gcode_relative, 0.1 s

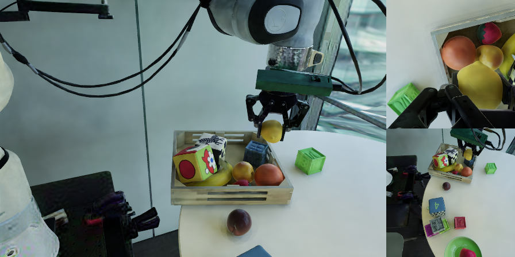R 571 15 166, -1 1 -100, -83 55 1, 50. Camera 188 -431 490, 33 81 -49, 93 -36 3

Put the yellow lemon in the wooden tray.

G91 G1 X-0.3 Y15.4 Z-0.6 A-0.1 B0.0 C2.0 S10.2
